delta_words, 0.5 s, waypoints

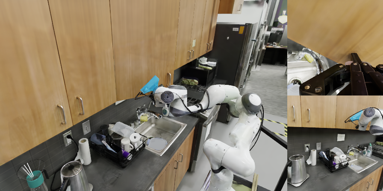R 77 497 1171, -15 29 94, 72 -63 31, 0. Camera 1038, 0 42 91, 100 0 0

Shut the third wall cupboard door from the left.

R left 68 up 6 away 97 tipnear 3 ccw 6 tipright 1
